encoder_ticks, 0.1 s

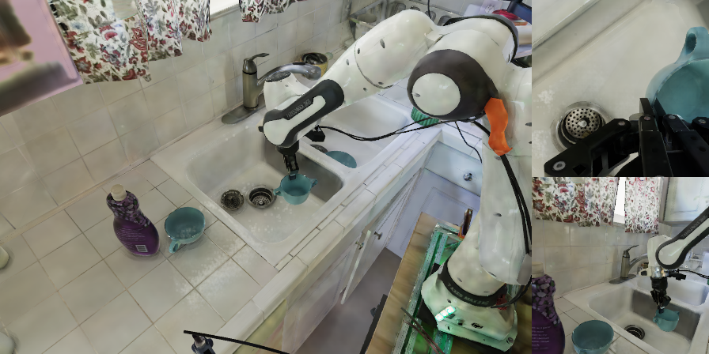R joints -1 23 -11 -118 3 131 -56, 532 -117 -39, -18 0 -98, -68 73 12, 4. Camera 206 568 761, 36 -58 -73, -85 -52 0
2041,2311,1918,709,2082,3534,1407,4

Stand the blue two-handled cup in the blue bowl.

2042,2234,1883,709,2075,3451,1486,0
